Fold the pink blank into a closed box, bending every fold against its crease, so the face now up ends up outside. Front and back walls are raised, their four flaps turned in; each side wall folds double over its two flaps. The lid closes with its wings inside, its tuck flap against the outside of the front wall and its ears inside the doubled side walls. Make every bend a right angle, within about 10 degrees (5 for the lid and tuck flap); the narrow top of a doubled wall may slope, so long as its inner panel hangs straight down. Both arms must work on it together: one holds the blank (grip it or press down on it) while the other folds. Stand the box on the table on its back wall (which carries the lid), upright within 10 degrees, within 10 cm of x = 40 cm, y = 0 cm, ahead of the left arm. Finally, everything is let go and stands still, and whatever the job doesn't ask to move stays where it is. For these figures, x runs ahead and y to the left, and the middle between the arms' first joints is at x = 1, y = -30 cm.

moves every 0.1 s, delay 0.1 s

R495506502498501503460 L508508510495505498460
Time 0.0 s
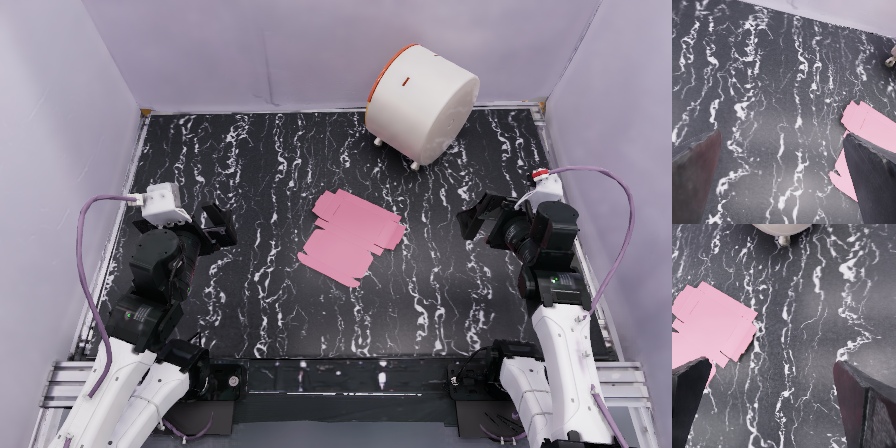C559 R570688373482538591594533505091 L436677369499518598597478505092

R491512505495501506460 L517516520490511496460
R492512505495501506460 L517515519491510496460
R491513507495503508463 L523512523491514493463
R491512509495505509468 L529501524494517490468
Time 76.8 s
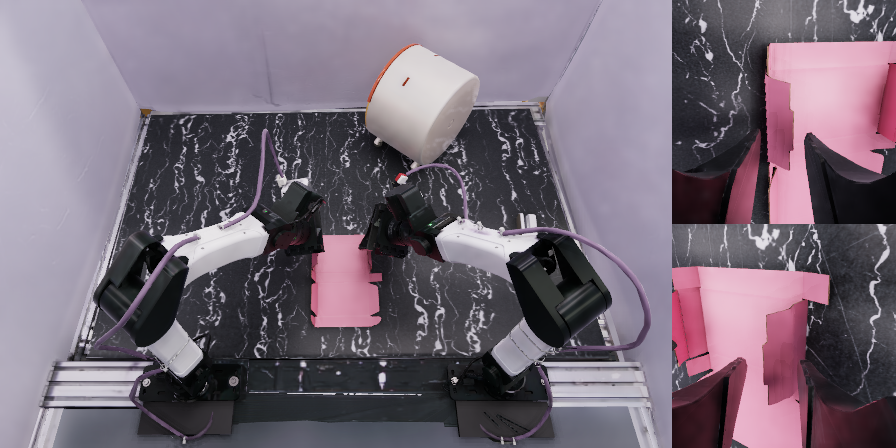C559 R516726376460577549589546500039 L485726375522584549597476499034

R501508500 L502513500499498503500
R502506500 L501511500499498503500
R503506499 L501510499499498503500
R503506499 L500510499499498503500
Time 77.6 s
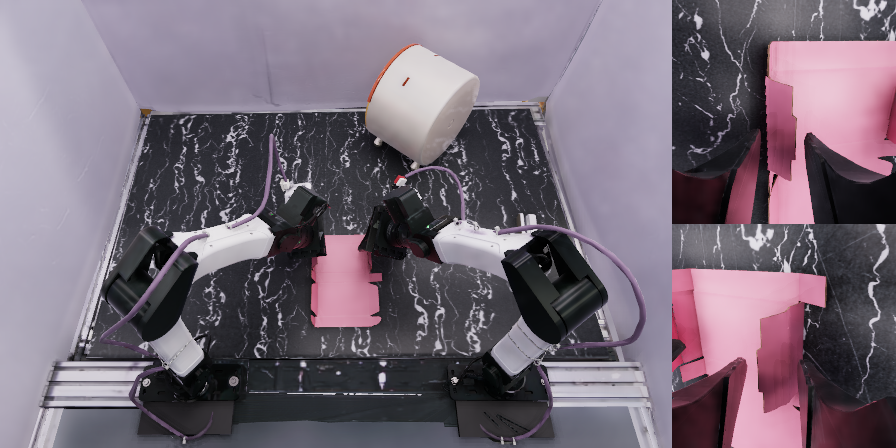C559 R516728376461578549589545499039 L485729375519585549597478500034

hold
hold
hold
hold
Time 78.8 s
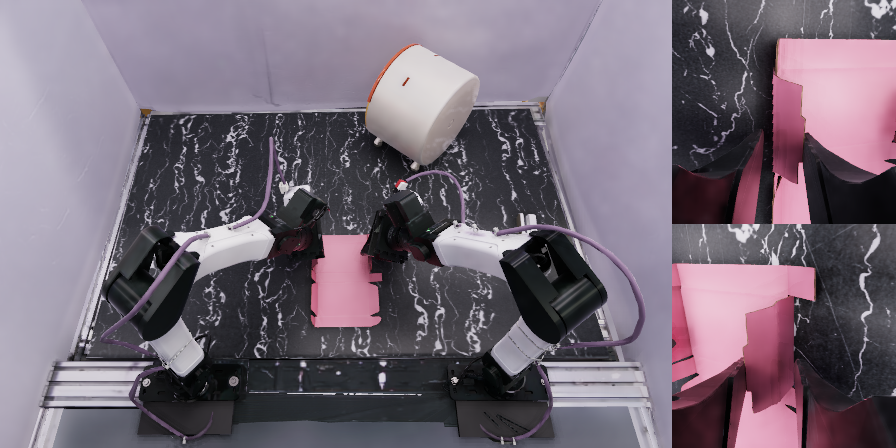C559 R517730375462578549590545499033 L484731374518586549598479501028

R503495502501500501495 L497494503501500499495
R505495502501500501495 L497494502501501499495
R505495502501500501495 L498494501501501499495
R504494503501500501495 L498494501501501499495
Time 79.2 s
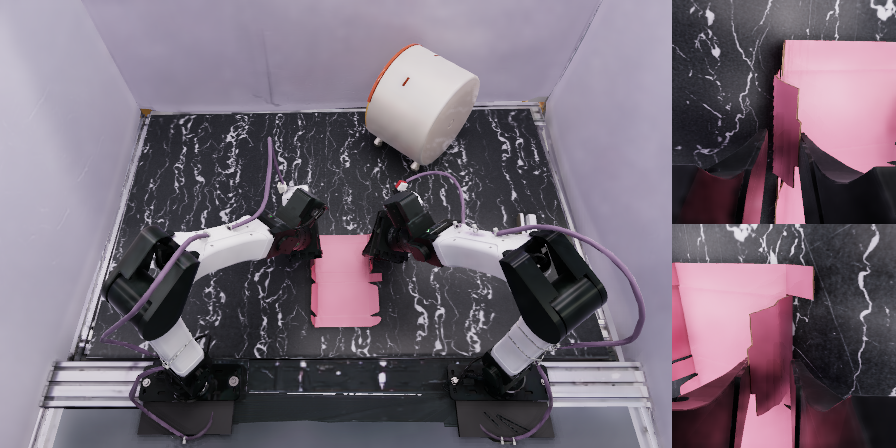C559 R518730375462579549590544498026 L483731374517586549598479502022

R503493503502499501495 L499493501501501499495
R502492503502499501495 L499493501501501499495
R502492503502499501495 L499493501501501499495
R502492503502499501495 L500493501501501499495
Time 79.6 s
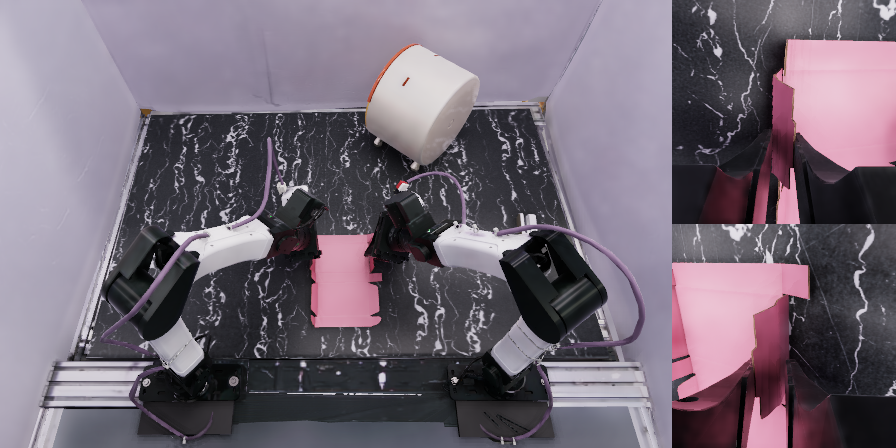C559 R518730375462579549590544498019 L483731375517586549598479502015

R502493503502499501495 L500493501501501499495
R500493502502499501495 L501495500500501499495
R499495501501499501495 L501498499500501499495
R499498500500499500495 L500500499499501500495
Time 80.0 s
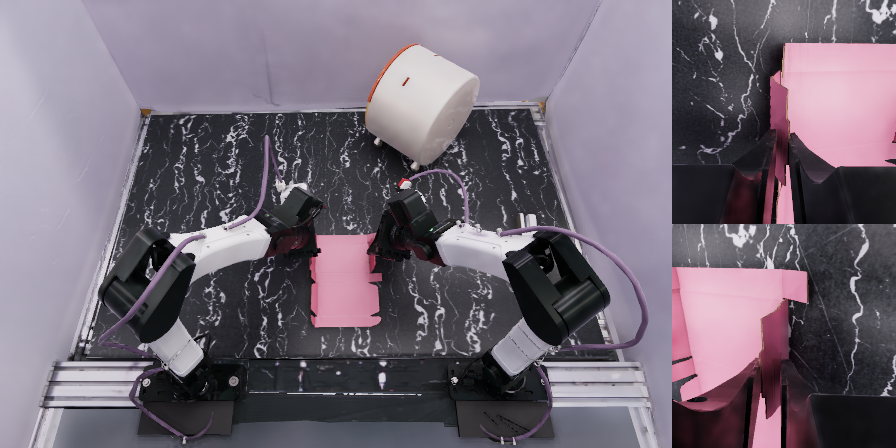C559 R519729376462578550589545499012 L483730375519585550597478501007

R499500499500499500495 L500500499499500500495
R500500500500500500495
R500500500499500500495
R500500500499500500495
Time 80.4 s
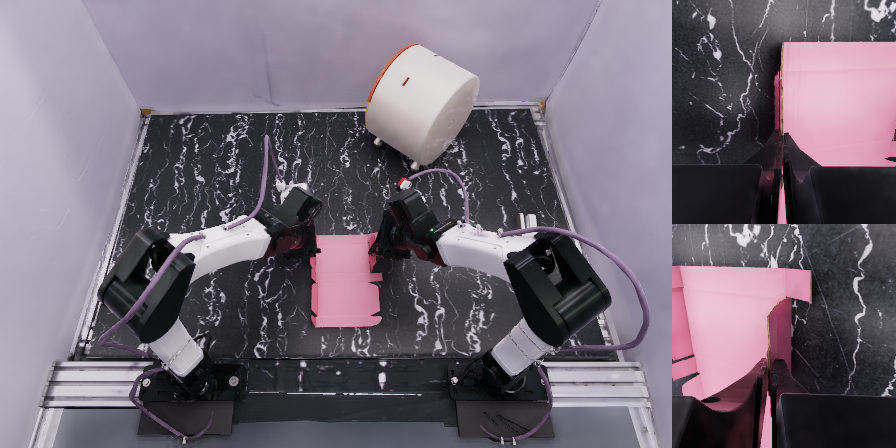C559 R519729376461577550589545500002 L483730375519585549597478501001

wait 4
R500500500500501500508
hold
hold
R500500500500501500490 L497501500501500494500
L493502500501500488500
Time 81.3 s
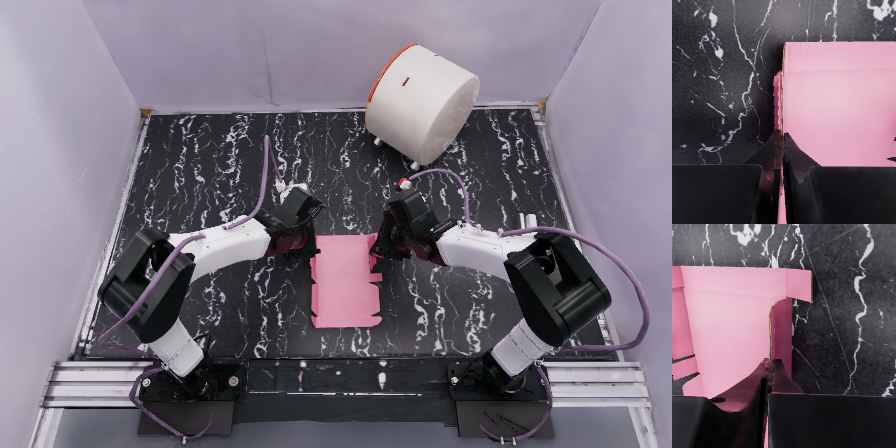C559 R518729376461577549589545500001 L483730375519585549597478501001

L490504500501500482500
L490506500502501479500
L495506501502501477500
L498506502503502476500
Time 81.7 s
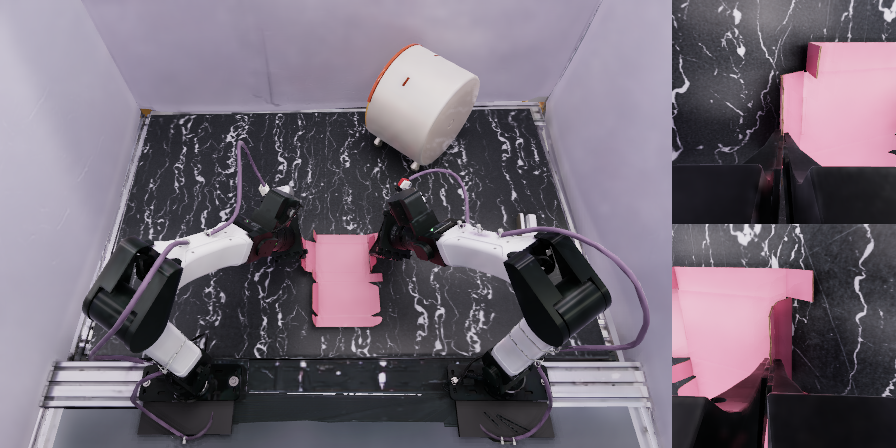C559 R518729376461577549589545500001 L477731374531582548593463503001

R500496501 L500506502503502475500
R500492501500500501499 L501506502504502475500
R499484501500500503499 L502506503505502475500
R497476502501500505499 L503504505505501474500
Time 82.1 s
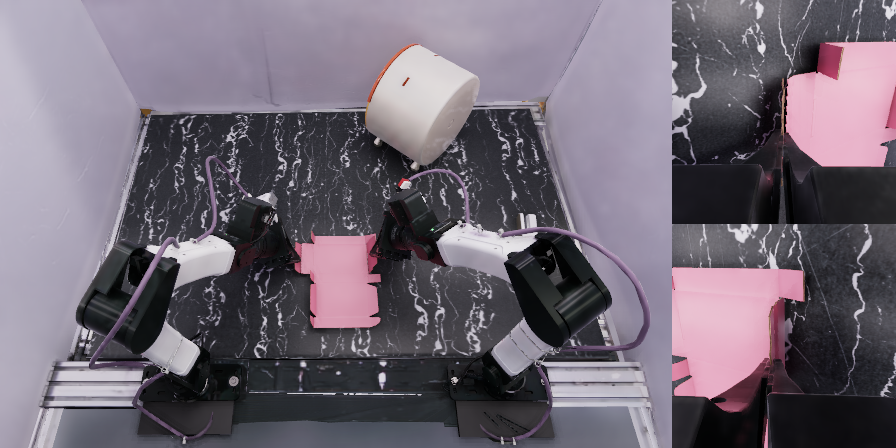C559 R519729375461578548589545499001 L474735373547574547583444505001

R493468503501500508499 L506501507506501480500
R490465503501500509499 L507499506505501486500
R486464502500500510499 L508497504504501492500
R484464501500500510499 L506498503503501495500
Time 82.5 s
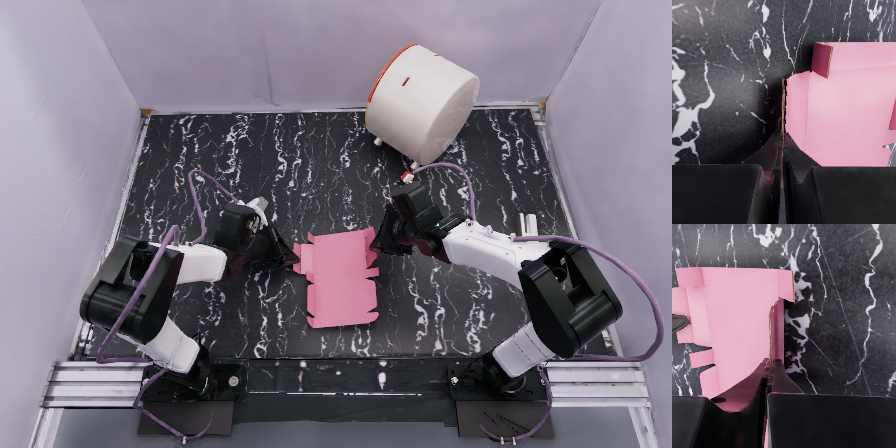C559 R517720376457575550587550500001 L475735374557566549574433503001

R480464500499500511499 L504501501502501496500
R476464499499500511499 L503503500502501497500
R471465500499500511499 L502503499
R467465500499500511499 L501503498
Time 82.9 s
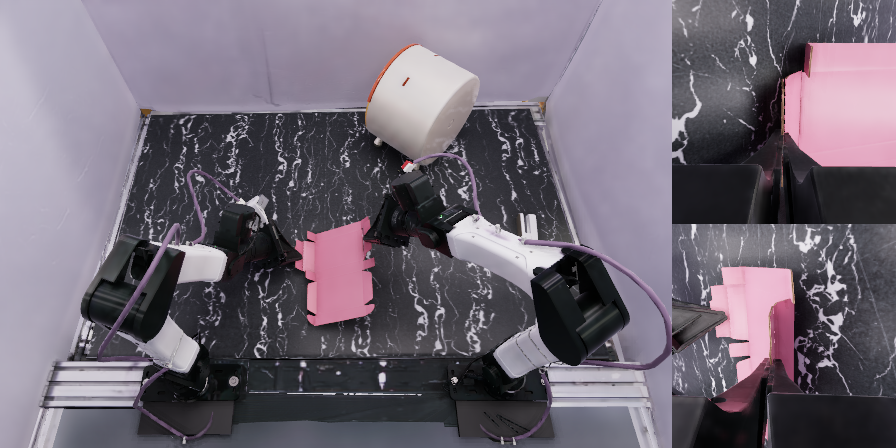C559 R513711376452572550583556499001 L476735375559563550572431502001

R464467501500500509499
R462471501500500506499
R461478502500500503499
R462487502 L500502499
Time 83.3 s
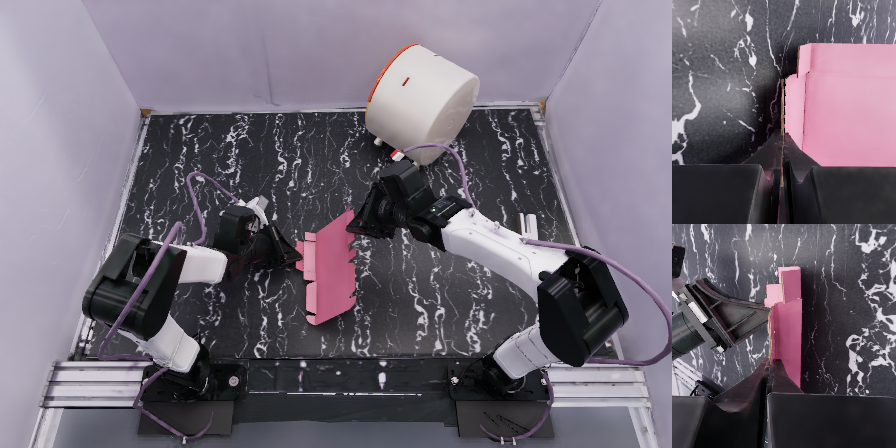C559 R504701376446567551578563500001 L476735375560562551572430501001

R466497502 L500502498
R469500502 L500502498
R472502503
R473502503
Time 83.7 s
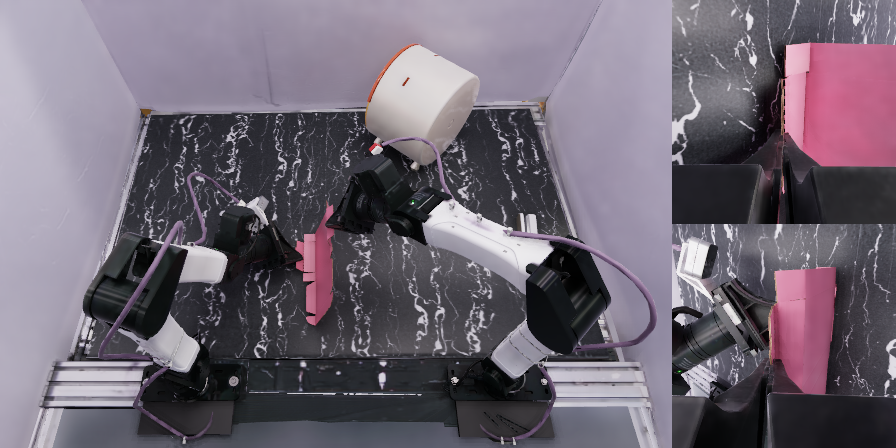C559 R492697376446568550578562500001 L476735375560562550572430501001

R476504503
R479505503
R484505504
R488505504
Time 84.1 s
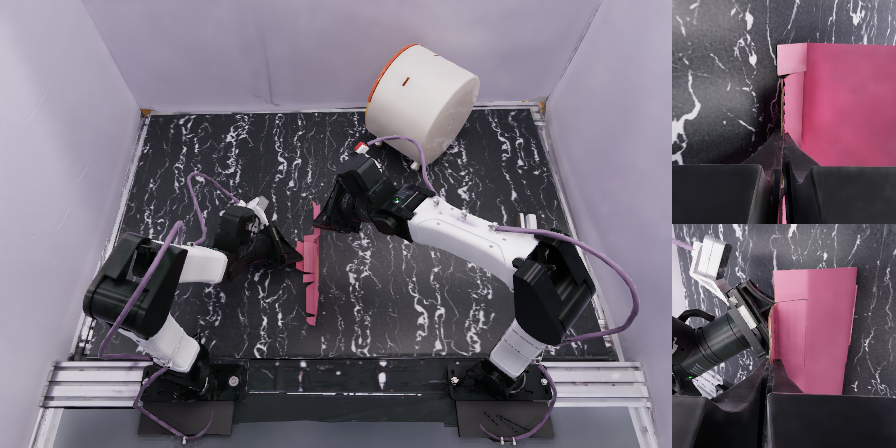C559 R487697376446568550578562500001 L476735375560562550572430501001

R491505504
R493505504
R500504504
R507504504500501501499
R519505504
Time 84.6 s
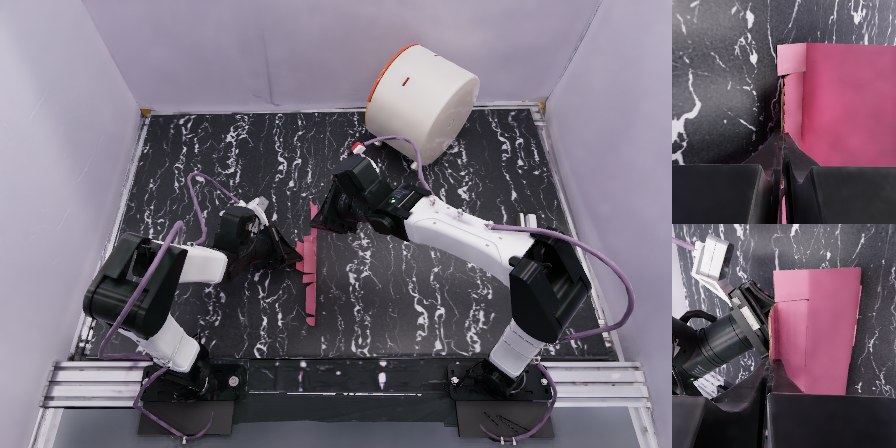C559 R486697376446568550578562500001 L476735375560562550572430501001

R528507502
R540509502500500503500
R543507502501499504499
R530504501502498504499 L500499502
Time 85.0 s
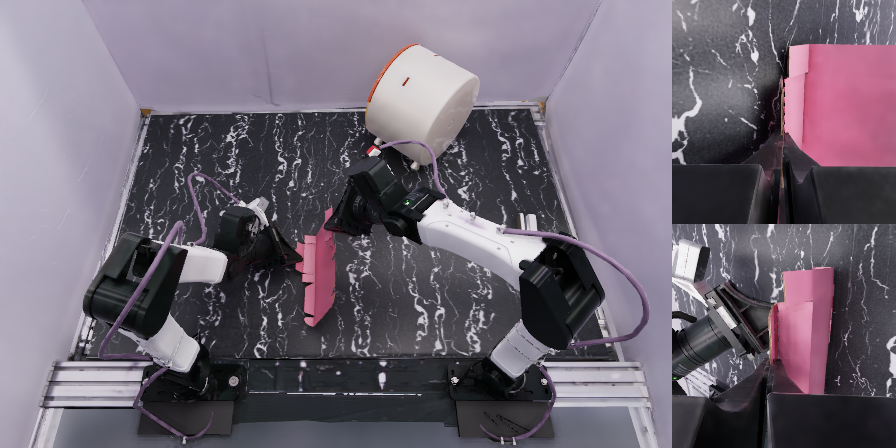C559 R496700376448570550579561496001 L476735374560563550572430501001

R526507501503497505500
R525511502503496505499 L500499502
R522512502503496504499 L499499502
R524515502504496504499 L500499502
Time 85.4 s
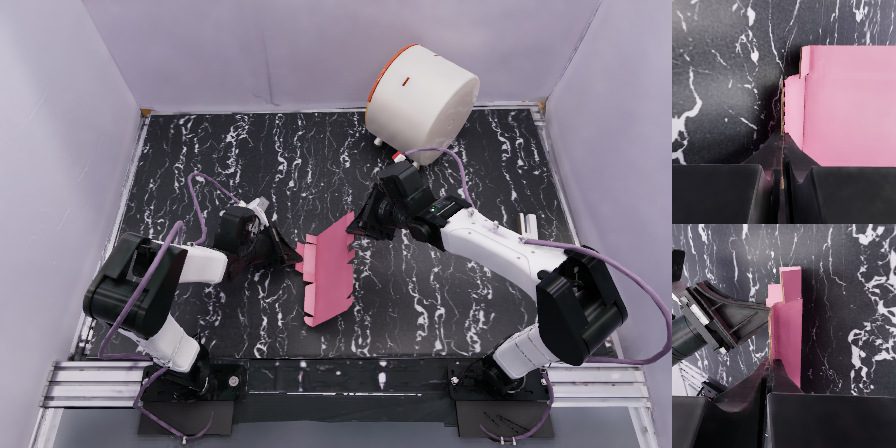C559 R508705375448570549578563493001 L476735374560563550572430501001

R523517502505496505500
R518514501505496505499
R518517502505495505500
R516519503505495505499
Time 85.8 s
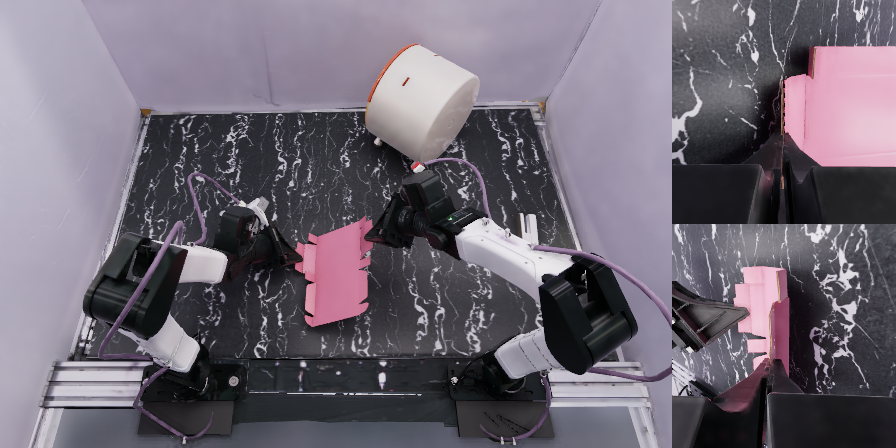C559 R516711375447569549577564492001 L476735374560563550572431501001

R514517503506495505499
R514521503506496504499
R511523504506496505499
R508519504506496504499
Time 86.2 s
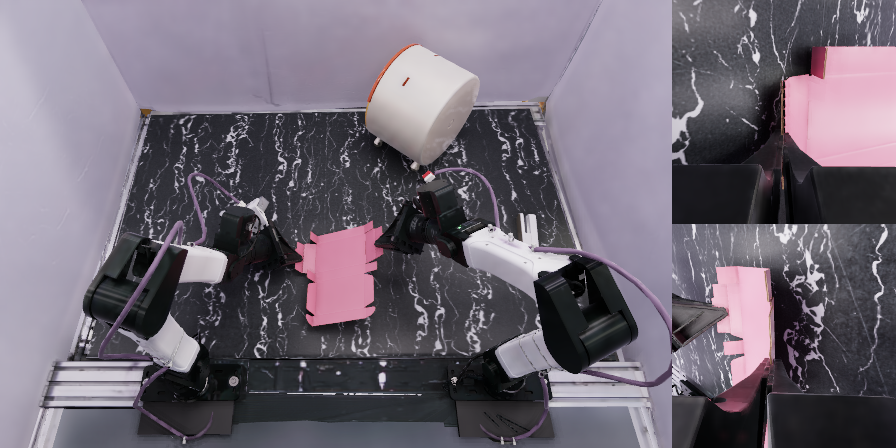C559 R522718375445568549575566493001 L476735375560563550572431501001

R506522505506496503499
R503522505505496503499
R504523505505496503500
R504522505504496502499
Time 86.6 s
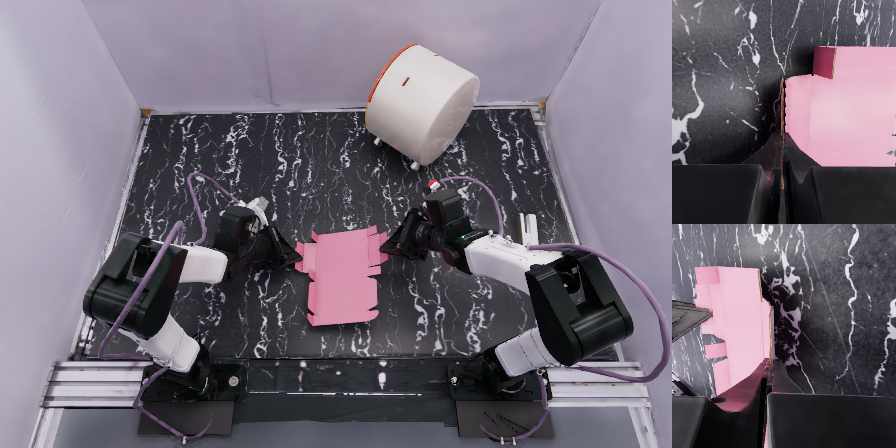C559 R525725375444567549574567494001 L476735375559563550572431502001

R502518504505497502499
R501515504505497502500
R501514504505497502499
R501513504504497502499
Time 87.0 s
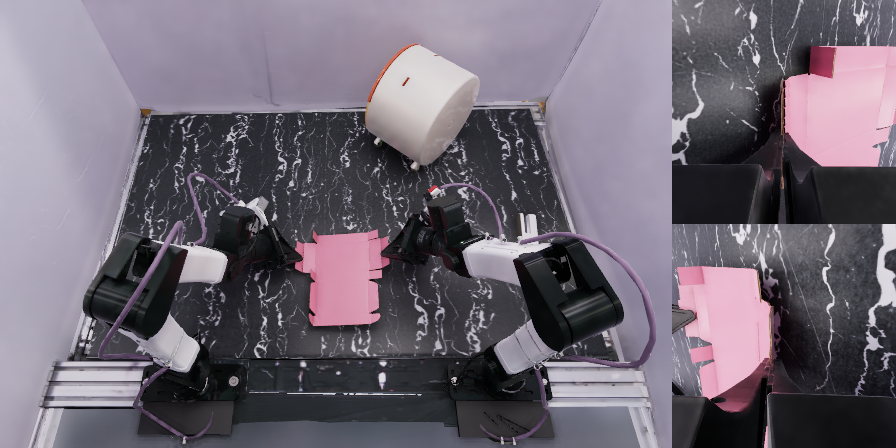C559 R525730375443566549573568495001 L476735375559563550572431502001

R501512504504497502499
R501512503504498502499
R501511503504498501499
R501508502504498501499
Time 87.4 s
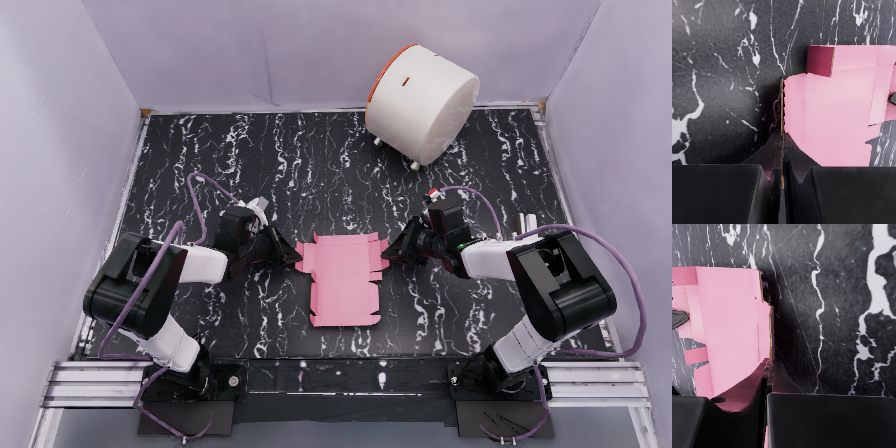C559 R526732375442565549573569495001 L476735375559563551572431502001

R501505503504498501499
R501504502503498501499
R501504502503498501499
R502505502503498500500
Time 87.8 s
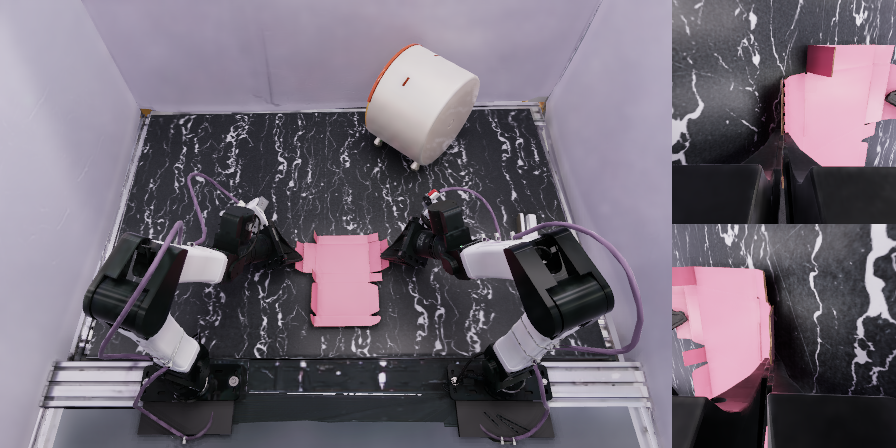C559 R525733375441564549572569496001 L476735375559563551572431502001

R502504501
R501502501
hold
hold
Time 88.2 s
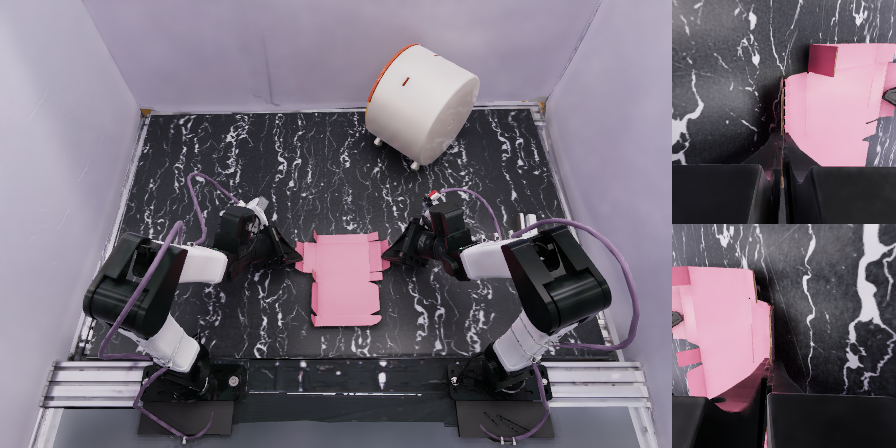C559 R526734376441563550572569498001 L476735375559563551572431502001

hold
hold
hold
hold
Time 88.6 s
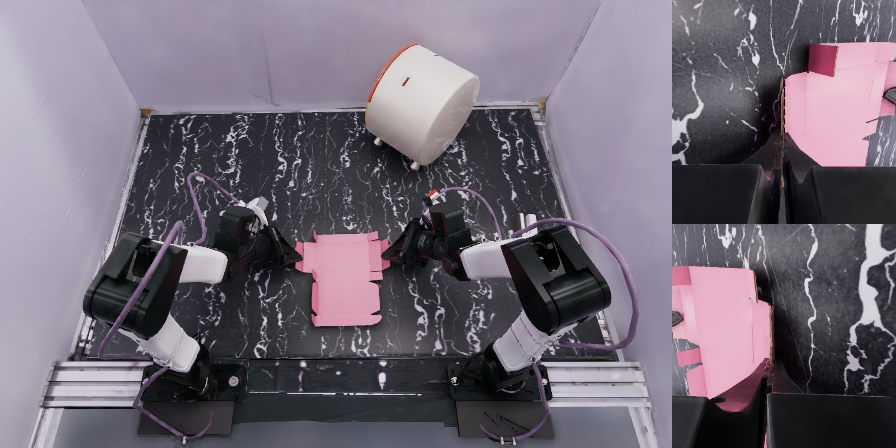C559 R526734376441563550572569499001 L476735375559563551572431501001

R500502499 L501494500
R501503499 L501489500499500501500
R501503499 L503480499
R501503499 L503473499499499502500
R500502498 L506467498499499503500
R500502497 L508466497499498504500
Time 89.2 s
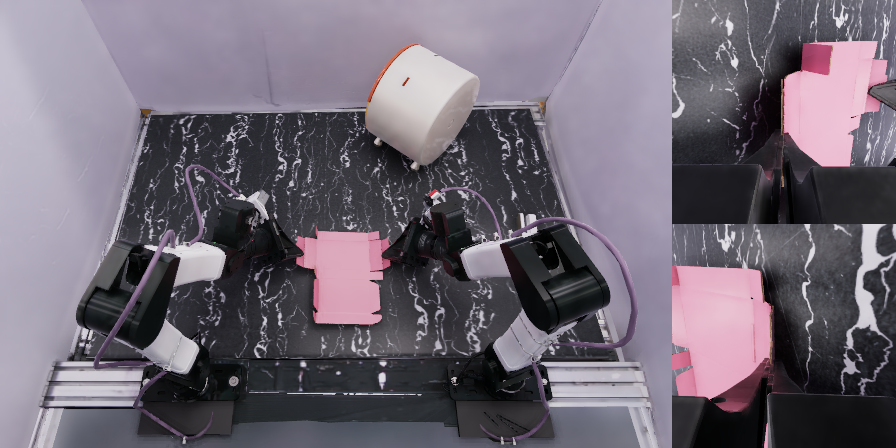C559 R526734377441562551572569500001 L477729376560562550572430500001

R500503496 L511467496498498505500
R500503496 L513467496497498506500
R500504495 L518468496497498507500
R500503496 L521467497497497507500
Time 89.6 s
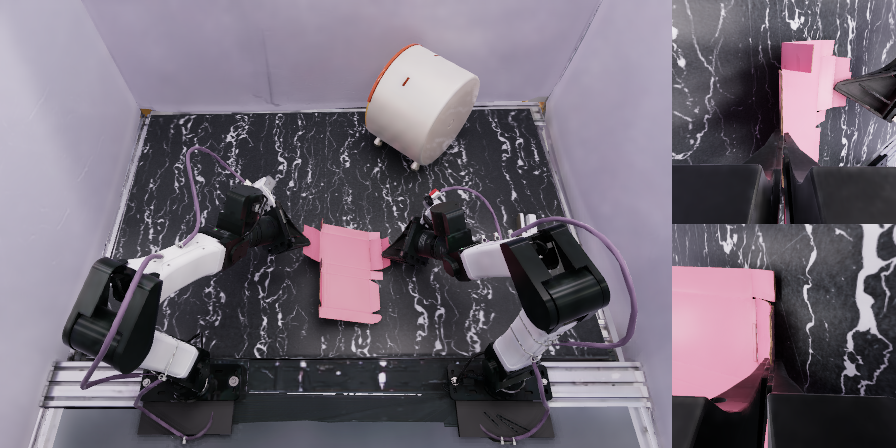C559 R526734377441562552572569500001 L483717376559563550573432498001

R500503496 L524470496497496507500
R499502497 L524472497497496507500
R499502497 L527477497497495506500
R499502497 L529482498497495505500
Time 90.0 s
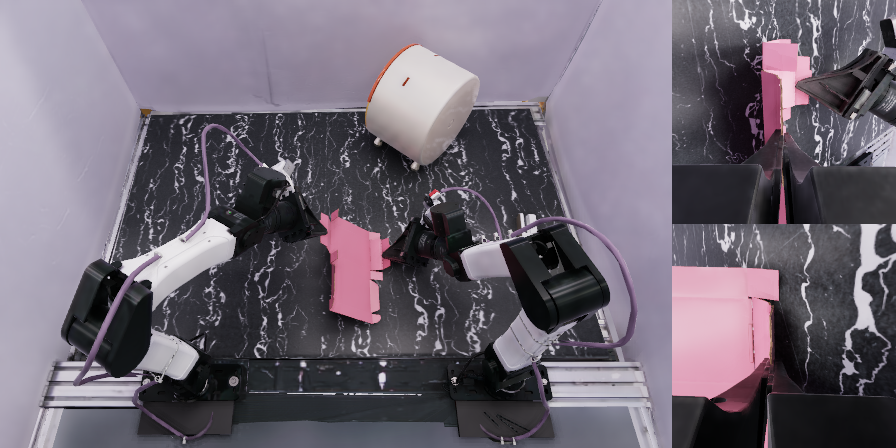C559 R526734376441562551572569500001 L493705376558564550575434497001

R499501498 L531491500496495505500
L531496501496495505500
L530499502496495504500
R499498501 L528500502497495504500
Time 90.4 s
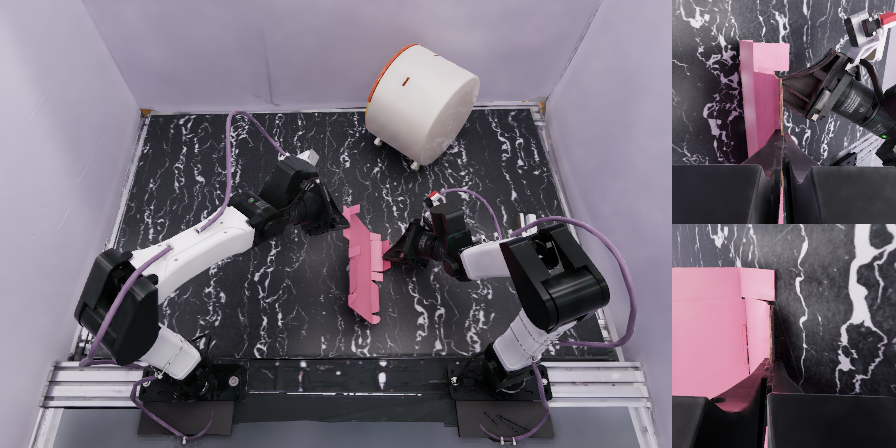C559 R527735376441564550573568498001 L506698376557566549576435497001

R499498501 L524502502498494503500
R499497502 L522504503498494503500
R499498502 L518505503498494503500
R499498502 L516506504499495503500
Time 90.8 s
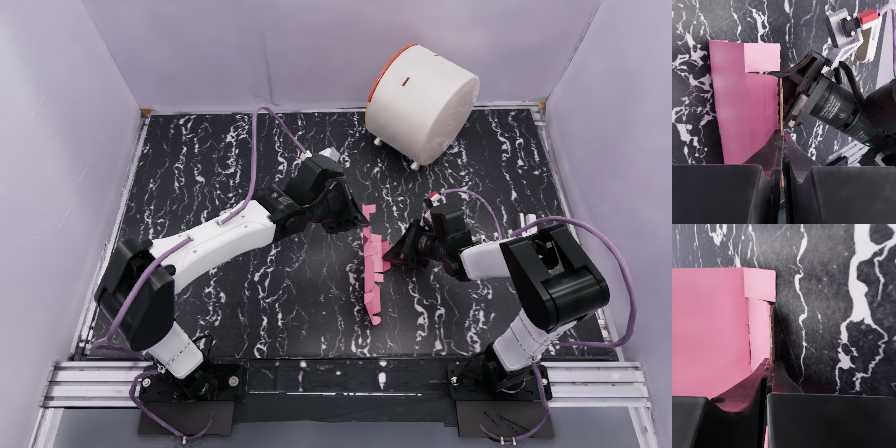C559 R527735375441564549573569498001 L514697375557566549577436498001

R499498502 L510505503499495502500
R499498502 L505506503499495502500
R500498503 L501504503499495502500
R500498503 L500503504500495502500
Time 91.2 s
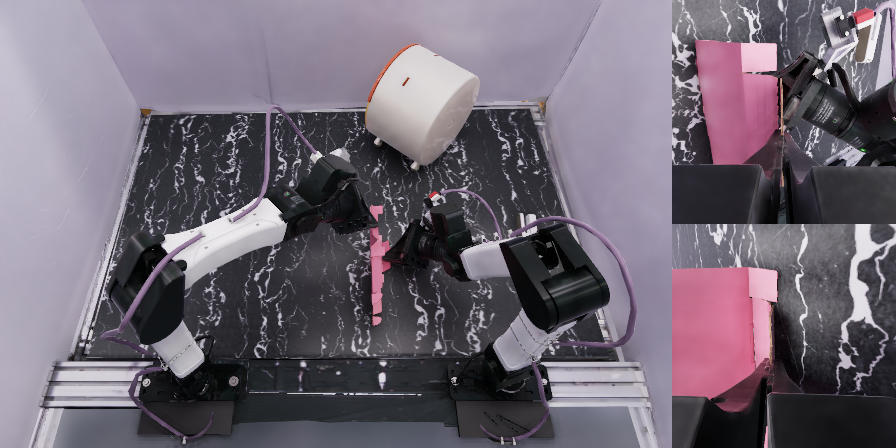C559 R527735375441564549573569498001 L518698375556567548577436498001

R500498502 L493503503500495502500
R500498502 L485504503499495501500
R500498502 L474505502499496501500
R500499502 L463507500499496501500
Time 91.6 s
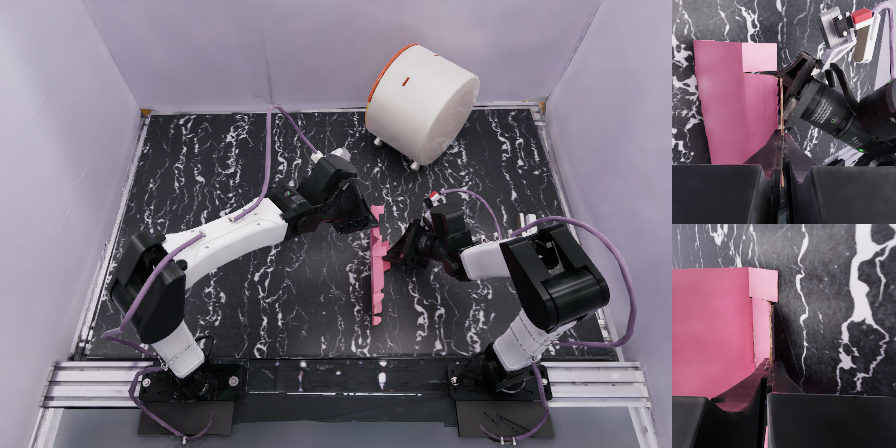C559 R527735375441564549572569498001 L517698375556567548577436499001

R500499502 L452509500500496500500
R500499502 L450507499501497498500
L463505499502497498500
L466509500502498497500
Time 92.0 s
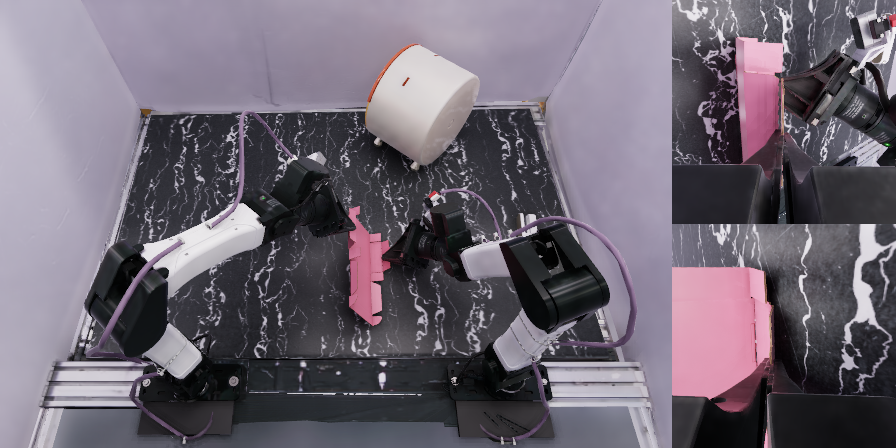C559 R526734375440563549572569499001 L503701375555568548578437501001

L467514500502499497500
L471514500
L469517499
L471518499502499497500
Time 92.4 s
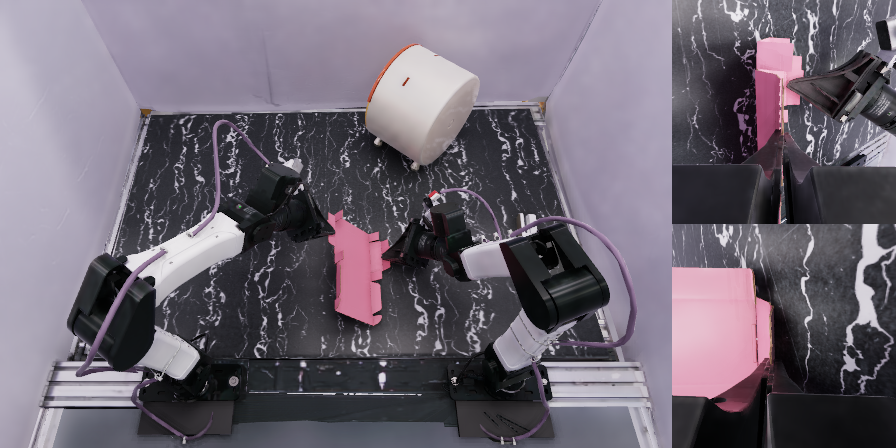C559 R526734376440563550572569499001 L495705375555568548577436502001

L476517499503499498500
L474522499503499498500
L477524500503500497500
L480520500503500497500
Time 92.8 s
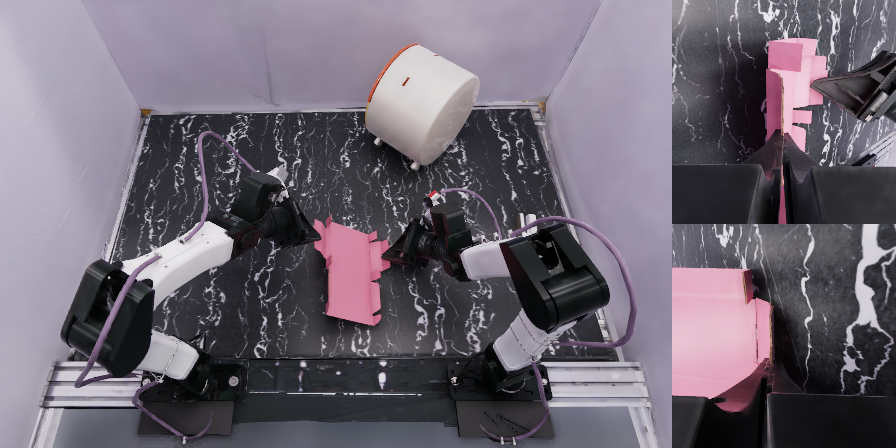C559 R526734376440563550572569499001 L487712375556567548576435503001

L480524500503500497500
L484525500503500497500
L487523500503500498500
L488526501
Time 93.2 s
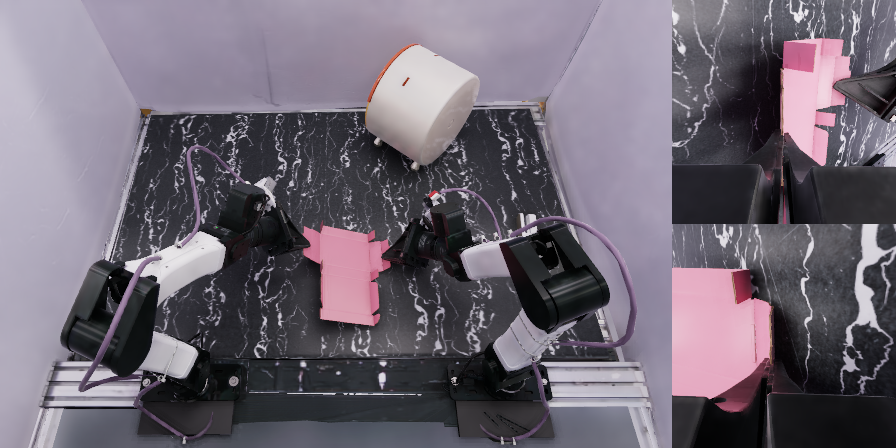C559 R526734376440563550572569499001 L481719375558565549574433503001

L492525501502500499500
L491527501
L492525500
L493521500
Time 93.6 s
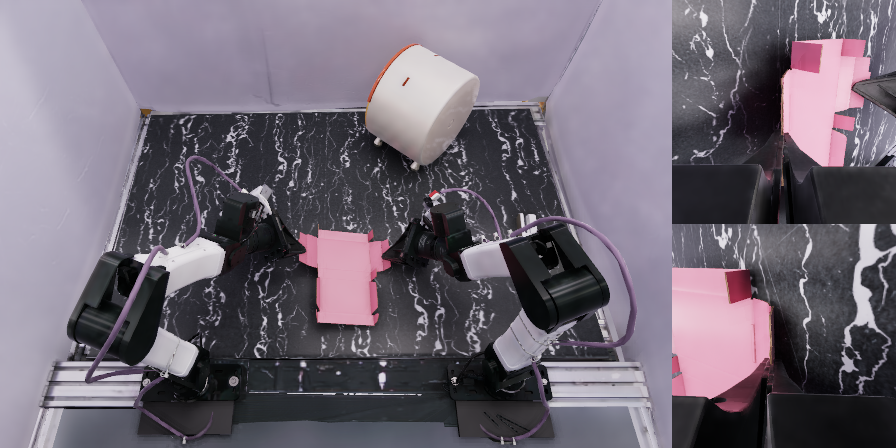C559 R526734376441563550572569499001 L478727375559564549573432502001

L495518500502499499500
L495516500
L495515500
L495514500
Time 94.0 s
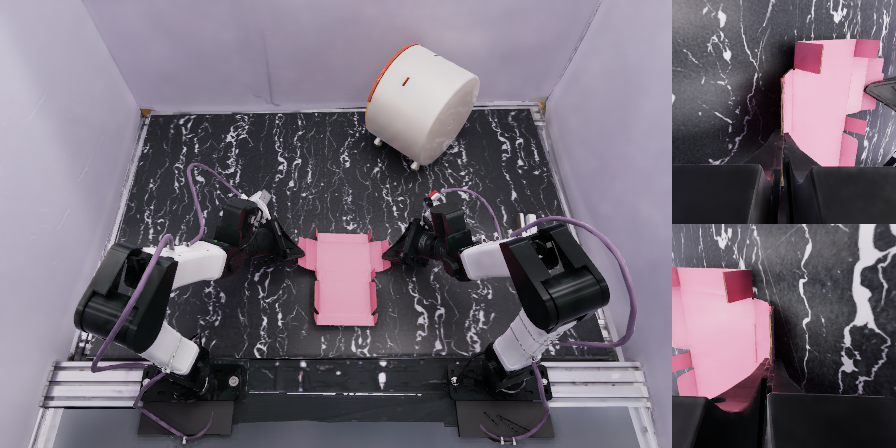C559 R526734376441563550572569499001 L478730375560564549572431502001

L495514500
L495514500
L496511500
L496508500
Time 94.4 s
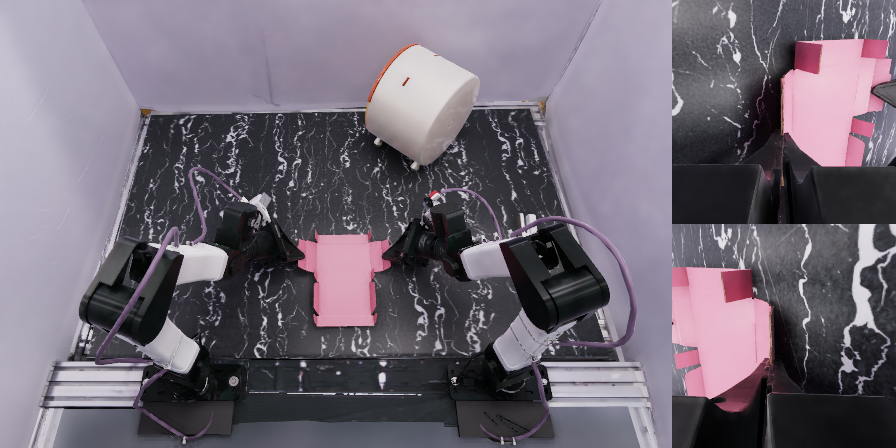C559 R526734376441563550572569499001 L478733375560563549572431502001

L496506500
L495506500
L495506500
L495506499
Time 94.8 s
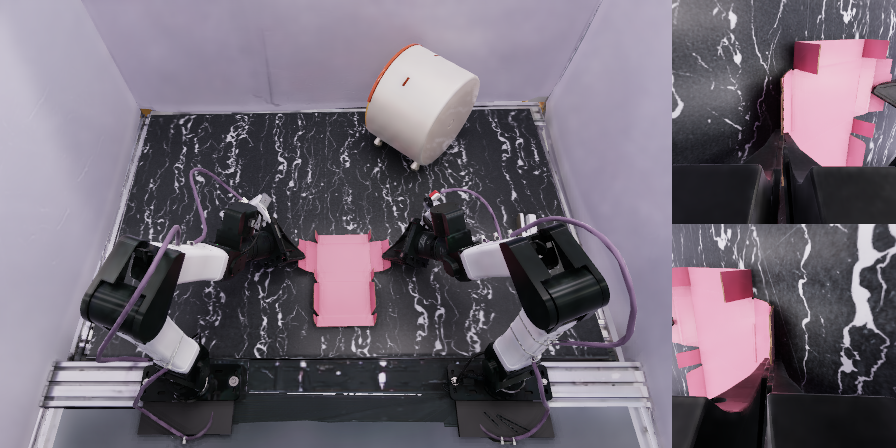C559 R526734376441563550572569499001 L478733375560563549572430501001

L496506499
L497504500
L497503501
L498502501
